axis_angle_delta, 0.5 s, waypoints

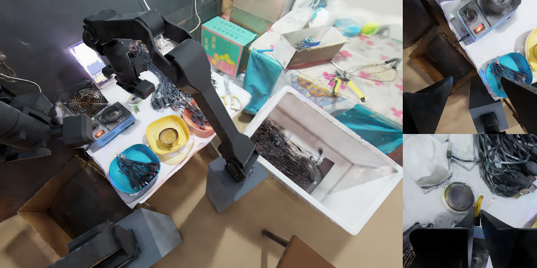R 428 -33 63, 7 2 -100, -91 -40 -7, 6. L 246 178 163, 17 -2 -99, -31 -95 -3, 75. Camera -68 -3 509, 42 -28 -87, -55 -83 0

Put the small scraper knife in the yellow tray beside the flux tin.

right position: -12.7 -2.6 0.2; rotation: -0.07 0.39 -0.92 27.6; gripper: 0.0
left position: 0.0 0.0 0.0; rotation: 0.31 -0.78 0.54 0.1; gripper: 7.7
